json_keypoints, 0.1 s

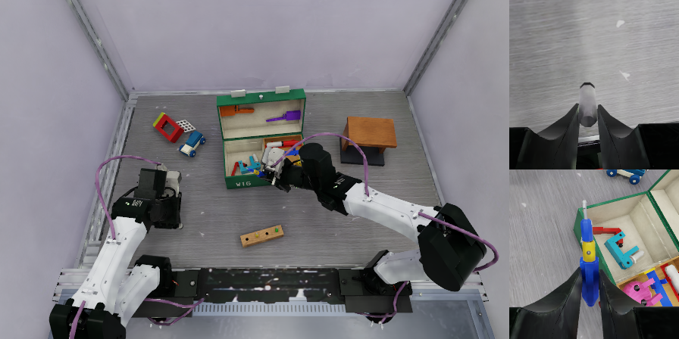R 269 7 178, 38 85 -36, 92 -31 24, 16. L 162 271 96, 39 -11 -91, -10 -99 8, 16. Camera -159 17 955, 50 2 -87, 0 -100 -2
{"right": {"points": [223.9, -95.6, 221.6, 252.7, 12.2, 174.0, 286.2, 1.1, 182.8]}, "left": {"points": [114.9, 284.3, 205.8, 160.1, 253.1, 97.6, 163.8, 289.2, 94.8]}}

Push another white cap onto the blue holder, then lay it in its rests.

{"right": {"points": [223.8, -95.5, 221.7, 260.2, 9.7, 175.9, 278.6, 3.6, 180.8]}, "left": {"points": [148.6, 257.4, 249.0, 192.4, 198.6, 153.5, 196.7, 216.7, 146.4]}}
